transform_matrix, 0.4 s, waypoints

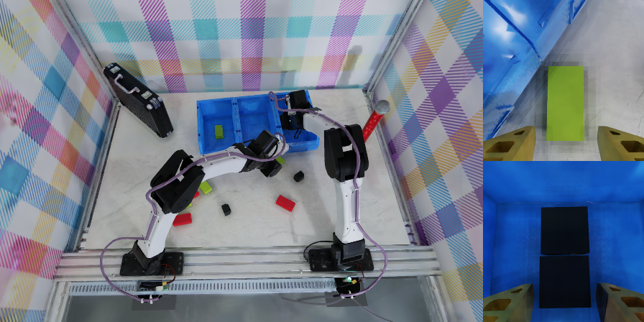R 551 -198 26, 56 6 -83, 10 -99 0, 44. L 348 -105 42, 35 -44 -83, -79 -62 0, 45. Camera -156 3 957, 49 1 -87, -2 -100 -2
right matrix: 0.824 0.105 0.557 0.551 0.088 -0.995 0.057 -0.198 0.560 0.002 -0.829 0.026; gripper: 0.044
left matrix: 0.512 -0.785 0.349 0.348 -0.648 -0.619 -0.443 -0.105 0.564 0.001 -0.826 0.042; gripper: 0.045

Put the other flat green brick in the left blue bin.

right matrix: 0.820 0.105 0.563 0.552 0.087 -0.995 0.058 -0.198 0.566 0.002 -0.824 0.028
left matrix: 0.503 -0.789 0.352 0.354 -0.649 -0.614 -0.449 -0.116 0.570 -0.003 -0.821 0.012
